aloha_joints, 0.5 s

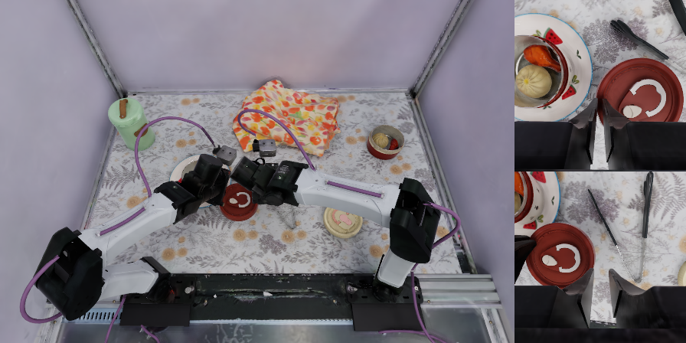R joints 62 99 80 -45 30 49, 235 17 148, 62 11 -78, 12 -99 -4, 22. L joints -37 69 40 -17 -7 -9, 259 137 110, 63 -30 -72, -43 -90 0, 8. Camera -176 19 937, 52 2 -86, 0 -100 -2
[-0.647, 1.202, 0.690, -0.305, -0.121, -0.157, 0.09, 1.089, 1.733, 1.394, -0.786, 0.515, 0.860, 0.25]

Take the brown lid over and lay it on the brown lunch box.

[-0.647, 1.202, 0.690, -0.305, -0.121, -0.157, 0.00, 1.141, 1.740, 1.350, -0.656, 0.637, 0.843, 0.26]
